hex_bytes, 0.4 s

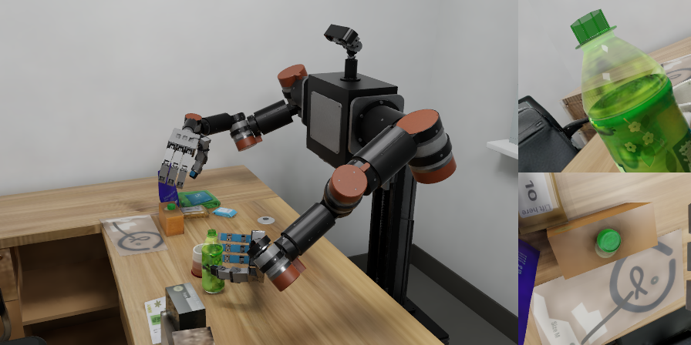R -270 720 1917, -22 97 7, 57 7 82, 74, tips -99 -54 142, -122 -144 145, -94 -160 142, -67 -176 139. L -124 808 1450, -100 0 8, 8 -1 100, 93, tips -103 51 143, -128 161 144, -99 176 142, -69 189 140. Camera 914, 0 34 94, 100 0 0

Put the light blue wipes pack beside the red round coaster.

800800800800800800764800800800800800800800800800800800800A8E8034DC8127EE8134F07FA7F48047EE81C7FD7EF81C7FE7EF81E7FF
